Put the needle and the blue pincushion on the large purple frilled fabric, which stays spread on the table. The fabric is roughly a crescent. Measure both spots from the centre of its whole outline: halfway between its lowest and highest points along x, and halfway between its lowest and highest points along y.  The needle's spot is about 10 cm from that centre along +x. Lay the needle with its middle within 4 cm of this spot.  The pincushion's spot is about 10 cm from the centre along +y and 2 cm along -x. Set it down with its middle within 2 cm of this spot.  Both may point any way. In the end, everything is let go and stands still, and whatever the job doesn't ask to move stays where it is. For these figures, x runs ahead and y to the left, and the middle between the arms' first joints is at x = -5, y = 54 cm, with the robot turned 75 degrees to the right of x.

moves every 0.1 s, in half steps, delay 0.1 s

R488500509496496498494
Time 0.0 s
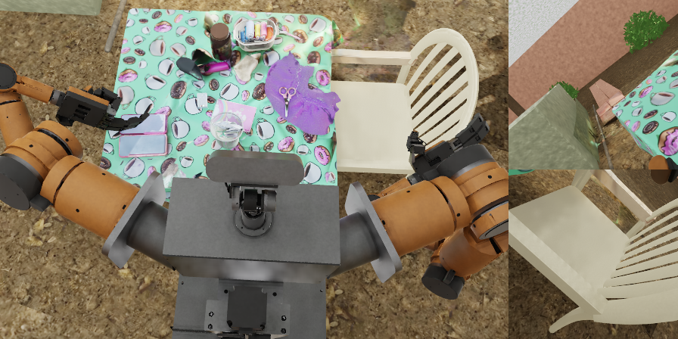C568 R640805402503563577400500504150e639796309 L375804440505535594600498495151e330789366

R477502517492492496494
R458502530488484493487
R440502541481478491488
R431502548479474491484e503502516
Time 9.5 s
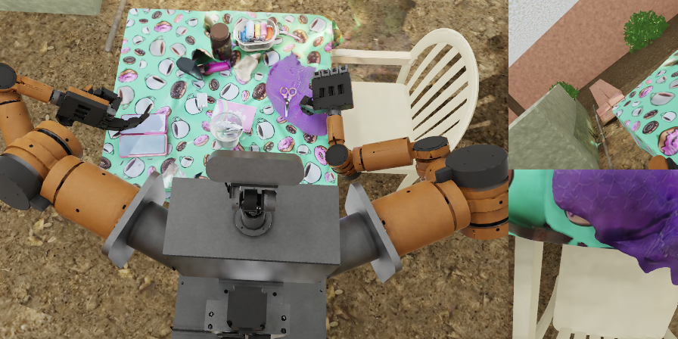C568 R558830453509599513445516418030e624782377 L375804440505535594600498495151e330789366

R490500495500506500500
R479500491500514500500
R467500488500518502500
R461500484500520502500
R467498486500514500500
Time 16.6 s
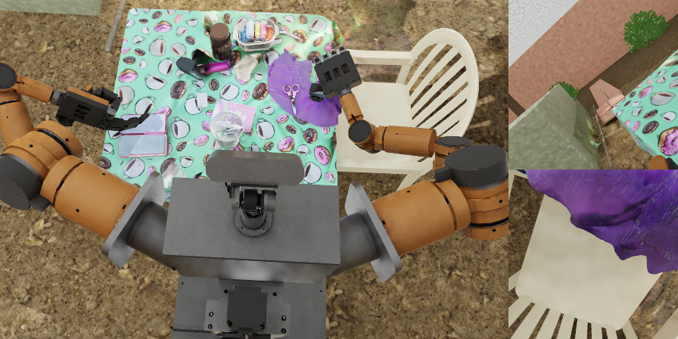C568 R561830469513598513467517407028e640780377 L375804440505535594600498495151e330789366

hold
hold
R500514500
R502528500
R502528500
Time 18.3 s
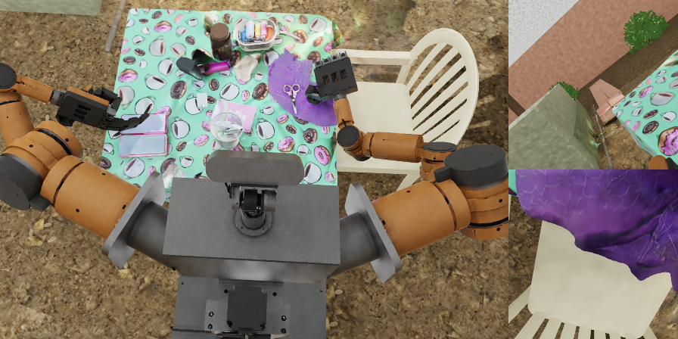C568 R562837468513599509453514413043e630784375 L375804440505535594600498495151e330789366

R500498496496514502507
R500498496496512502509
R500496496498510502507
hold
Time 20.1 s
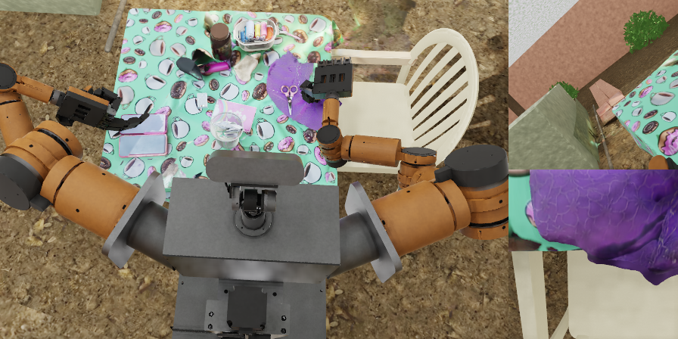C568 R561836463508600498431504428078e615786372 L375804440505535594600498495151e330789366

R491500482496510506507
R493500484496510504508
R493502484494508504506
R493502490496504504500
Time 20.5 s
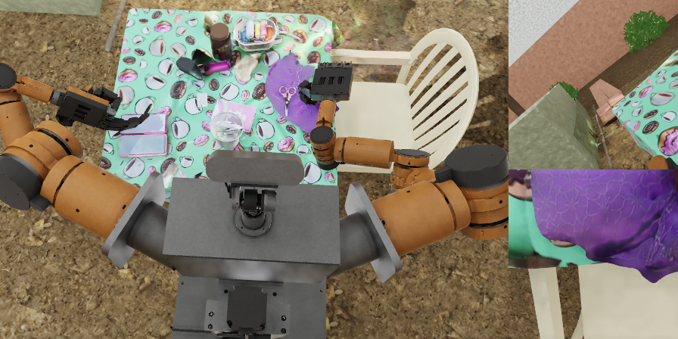C568 R560836459505600495425500433092e611786371 L375804440505535594600498495151e330789366

R498500496
hold
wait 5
R500498500
R500492500
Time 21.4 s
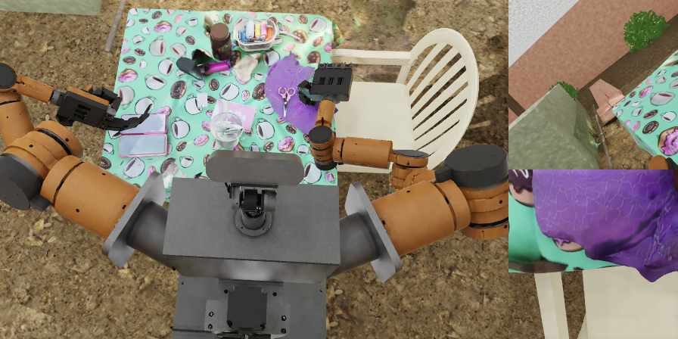C568 R559836458503600494425498434093e610786370 L375804440505535594600498495151e330789366

R500484504502496500495
R500478506502494500495
R503482518506478500489
R502488532512462499490
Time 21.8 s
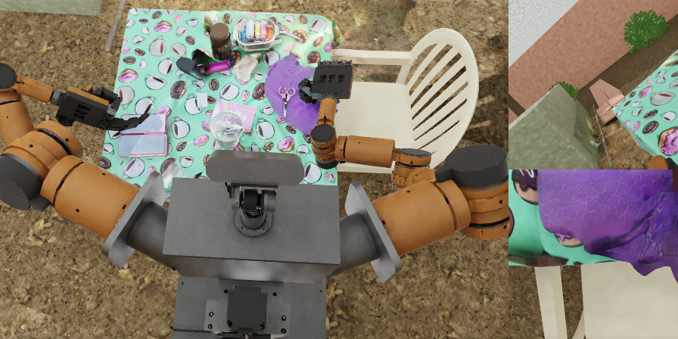C568 R559832460504600496429499430082e615786372 L375804440505535594600498495151e330789366

R512496543514450497484
R513498551516440497484
R519500553518440497484
R521500555518442495484
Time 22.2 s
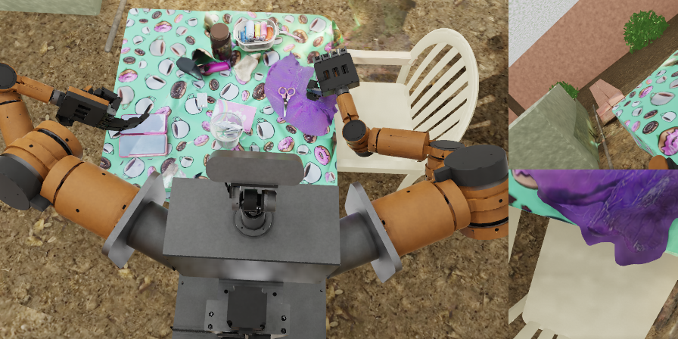C568 R558831469501600508464508407053e637780377 L375804440505535594600498495151e330789366

R523498555518444493486
R521496553520446493486
R517498547518454493492
R516500543514460493491e462458544
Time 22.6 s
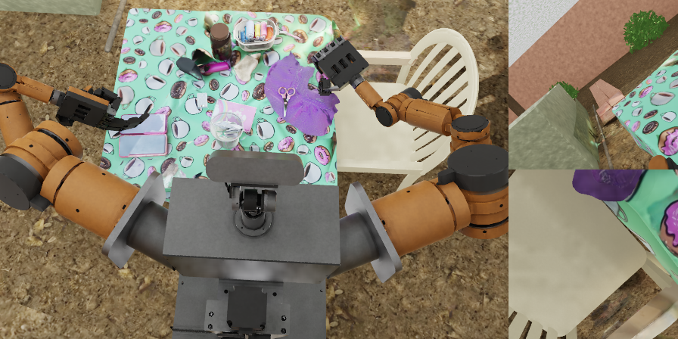C568 R560831478495598520504520402027e647766387 L375804440505535594600498495151e330789366

R512498529512474493500
R503498518508484496500
R500500508502492498500
hold
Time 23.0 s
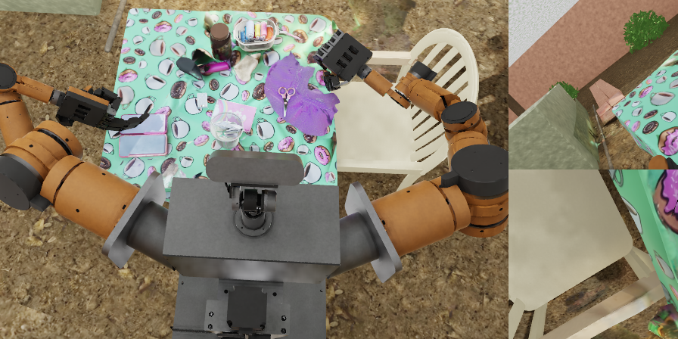C568 R561831484494597525523525406022e640761392 L375804440505535594600498495151e330789366

hold
hold
R496516500
R492534498
R490534497
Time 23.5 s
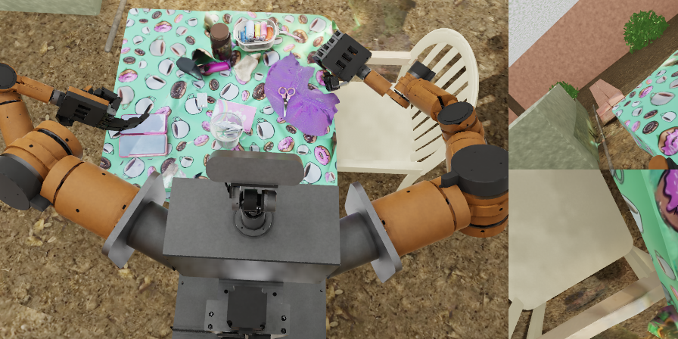C568 R561833484494597525523526406022e637763392 L375804440505535594600498495151e330789366

R494530496
R498518498
R498510500
R498506500
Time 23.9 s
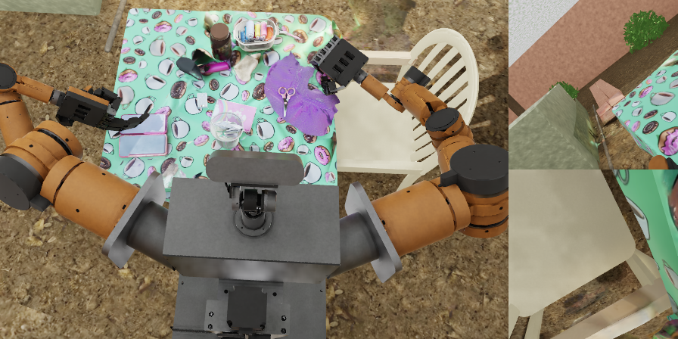C568 R560838484494597525523526406022e631768390 L375804440505535594600498495151e330789366

R500506498
hold
hold
hold
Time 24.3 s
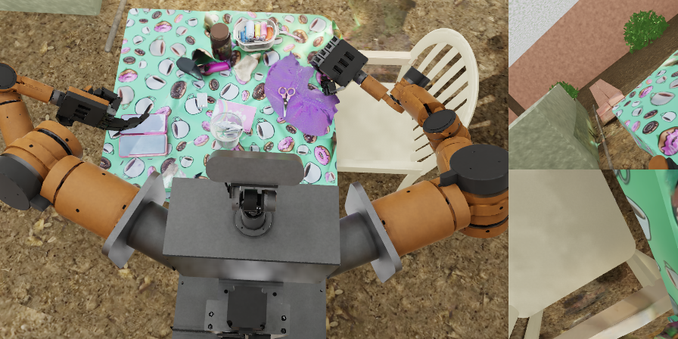C568 R560839484494597525523526406022e631769390 L375804440505535594600498495151e330789366

hold
R504500500500510500500
R506500502500520500500
R510500499498528502500
R512500499500534502500
R512500495498536504500
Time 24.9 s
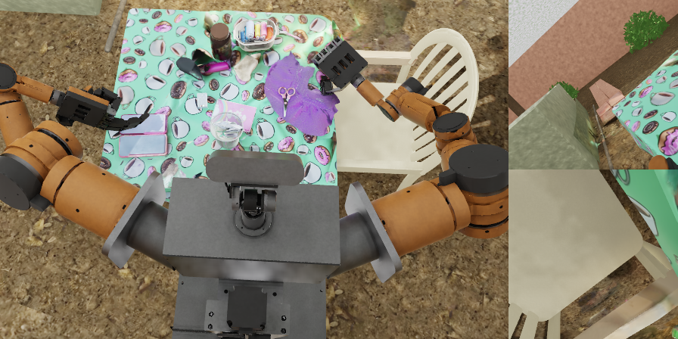C568 R562839485500596527506527404022e636770387 L375804440505535594600498495151e330789366

R510502493496536504500
R510502495498536504500
R508502496498536504500
R508504494498536502500
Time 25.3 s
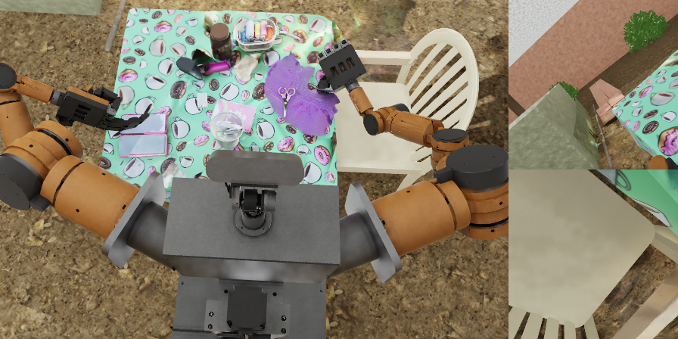C568 R566839485507596526478527406022e636778380 L375804440505535594600498495151e330789366

R508502494498536502500
R506502492498534504500
R504502494500532504500
R502502496500524502500
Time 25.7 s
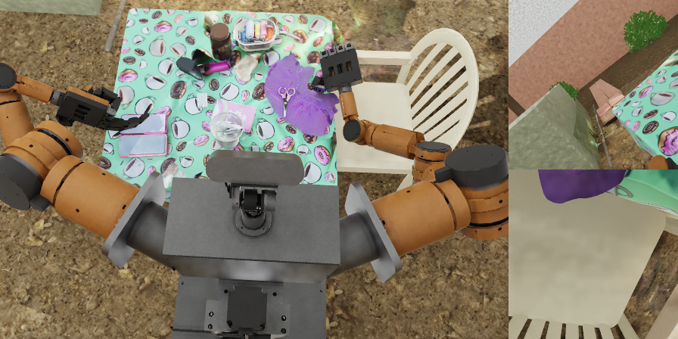C568 R569839484513596523453527416022e625784375 L375804440505535594600498495151e330789366

R500502496498516500500
R498492498498500500500
R494482500500484502500
R496480506502462500500
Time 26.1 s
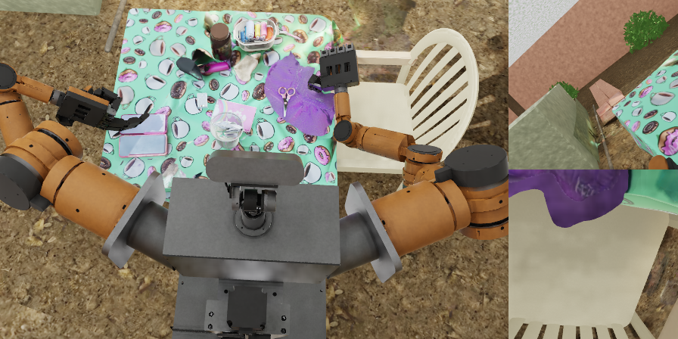C568 R568838483514597522448525418022e622784374 L375804440505535594600498495151e330789366

R492482506500444498500
R502484508500450496500
R504486508502456498500
R502490506504468498500
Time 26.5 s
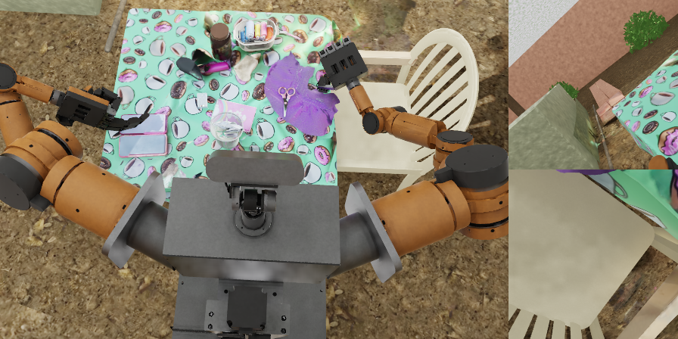C568 R565834483503597524482524405022e640776381 L375804440505535594600498495151e330789366

R506492508504482496500
R500496504500492498500
hold
hold
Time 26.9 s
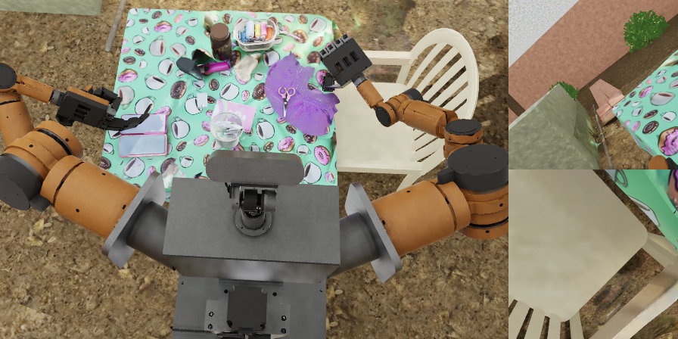C568 R566833484502597526494526404022e644770385 L375804440505535594600498495151e330789366

hold
R498510500500502500500
R494522502500506500500
R494522502
R496520500
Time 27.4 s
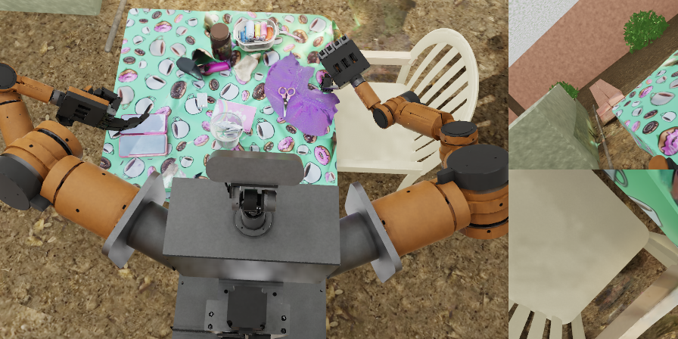C568 R565836485502597526492526404022e641772384 L375804440505535594600498495151e330789366

R498514500
R498508498
R500506498
R500506500
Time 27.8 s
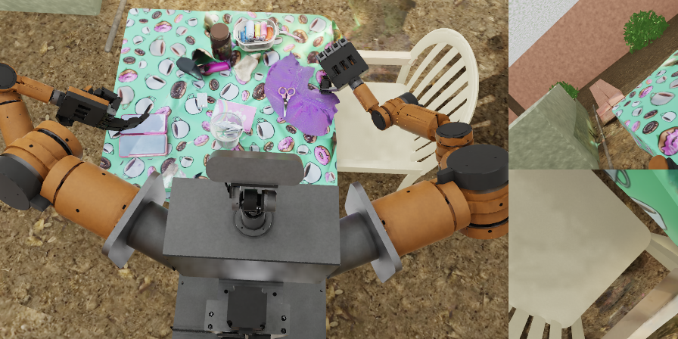C568 R565838485502597526491526404022e639774384 L375804440505535594600498495151e330789366

R504504500500510500500
R508500500500520500500
R510502495498526502500
R512502495500532502500
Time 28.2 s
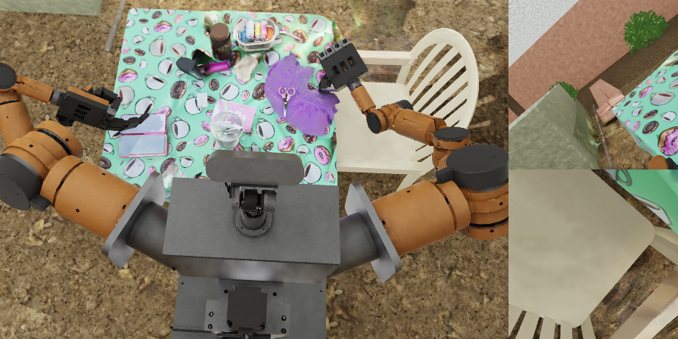C568 R567839485506596526481527405022e637777381 L375804440505535594600498495151e330789366

R512502495500534502500
R510504493498534502500
R508502494498532502500
R508502494498530502500
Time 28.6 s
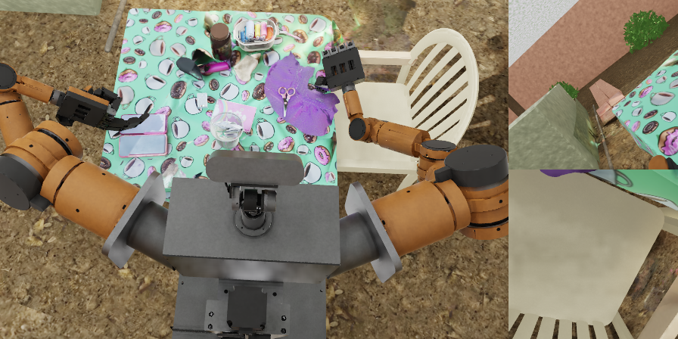C568 R570839485513596524457527414022e628783376 L375804440505535594600498495151e330789366

R506502496498520502500
R502502496500512502500
R502500500500508500500
hold
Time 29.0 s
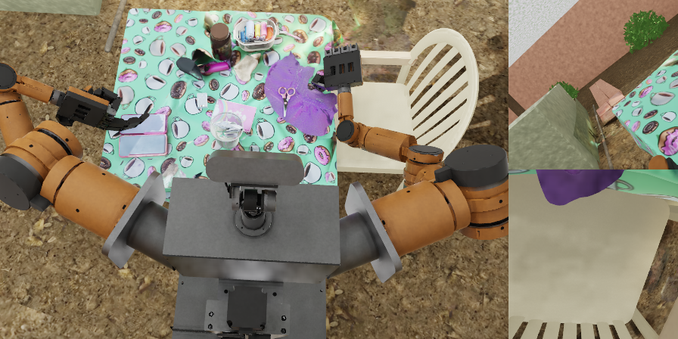C568 R572839484515596521445526421022e620786373 L375804440505535594600498495151e330789366

hold
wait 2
R500498500
R500496500
R500494500
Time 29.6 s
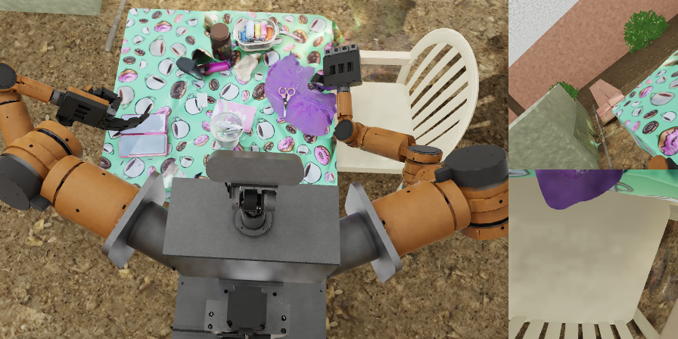C568 R572839484515597521444526421022e620785373 L375804440505535594600498495151e330789366

R500492500
R502486500498498506500
R504482498495498512500
R514490495486496533500
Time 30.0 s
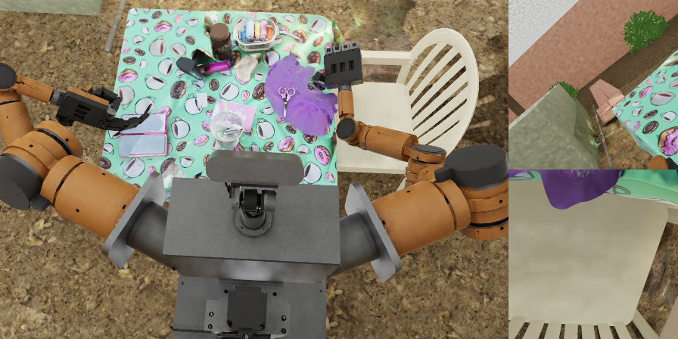C568 R572836484512597520444523420022e624785373 L375804440505535594600498495151e330789366

R520500493477494551500
R530504494473492558500
R530506492471492562500
R532512492467500554504
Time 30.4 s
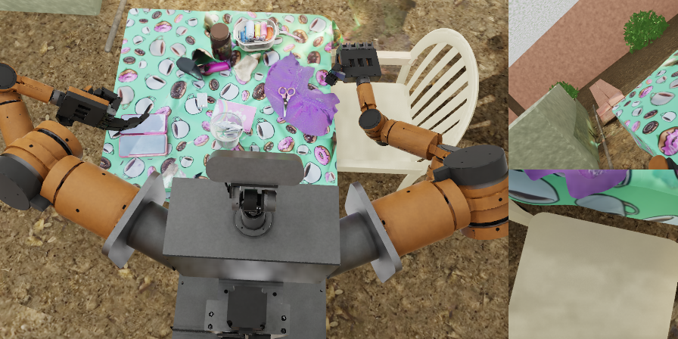C568 R575837482470595501448484416022e640784373 L375804440505535594600498495151e330789366

R526516495463506550505
R514520497456516535500
R508524498451522519500
R484512497463518518500
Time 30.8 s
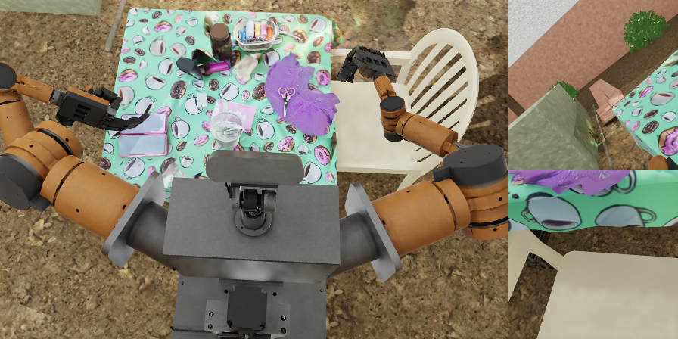C568 R580842480441577477452443433027e646781373 L375804440505535594600498495151e330789366

R482506501474512509500
R478504503486506505493
R470498504496502502493
R474500501
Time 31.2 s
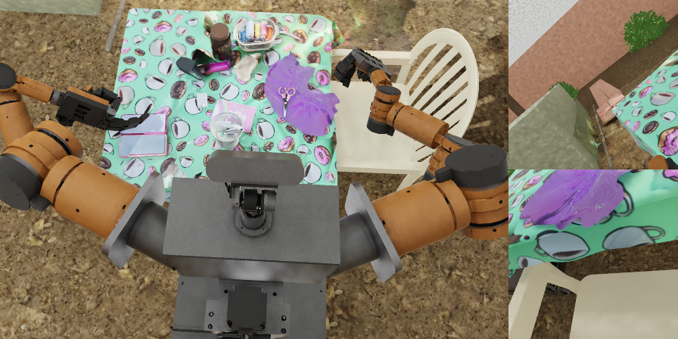C568 R576844481434569470451430448020e641779378 L375804440505535594600498495151e330789366

R476498503
R488500503
hold
hold
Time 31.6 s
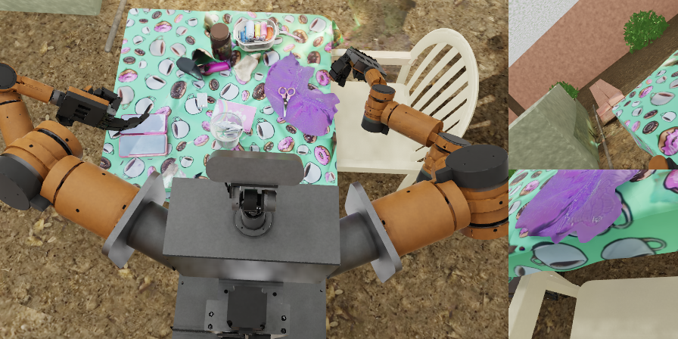C568 R572844481434569469451430448020e638779379 L375804440505535594600498495151e330789366

hold
R498498496
R498500494
R500502498500500500489
R500500500500500500489
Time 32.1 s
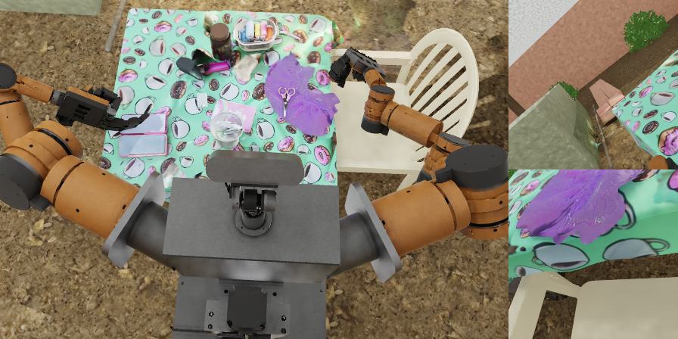C568 R572844480434569469451430448013e638779379 L375804440505535594600498495151e330789366

hold
hold
hold
hold
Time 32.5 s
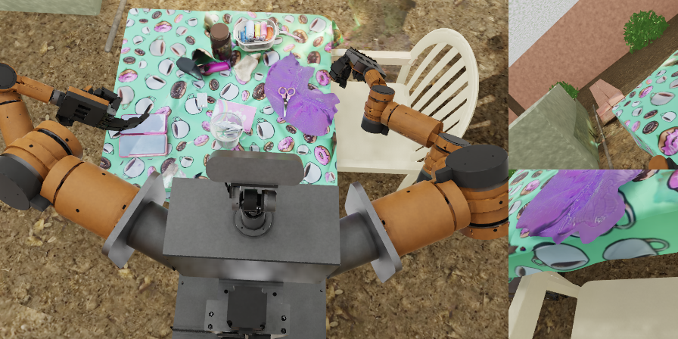C568 R572844480434569469451430448007e638780378 L375804440505535594600498495151e330789366

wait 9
R502492502512494497500
R502486502522490495500
R504478500535482488500
R502468502551474483500
R496474500553468477500
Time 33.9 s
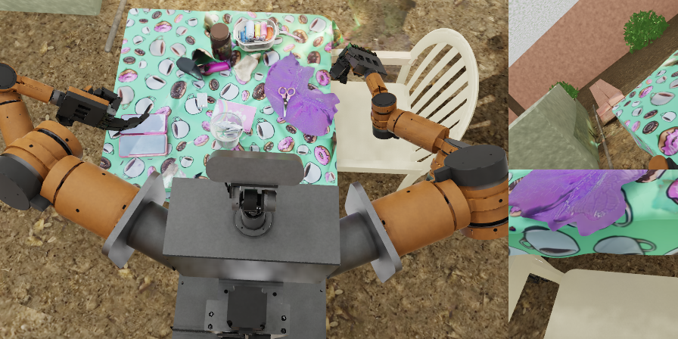C568 R571838481441578480455447428006e643781375 L375804440505535594600498495151e330789366

R486478499554464469500
R480482499552464467500
R472484500548464465500
R476486499540470470500
